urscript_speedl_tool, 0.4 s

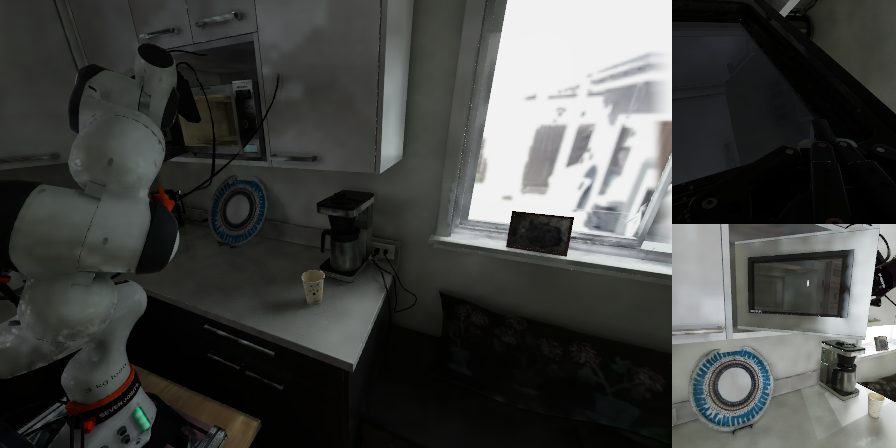R -595 13 913, -56 48 68, 31 88 -37, 0. Camera 644, -1 36 93, 100 2 0

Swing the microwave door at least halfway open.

speedl(in_tool([-0.114, -0.039, 0.064, 0.00, 0.15, 0.07]), a=5)
rq_move(255)
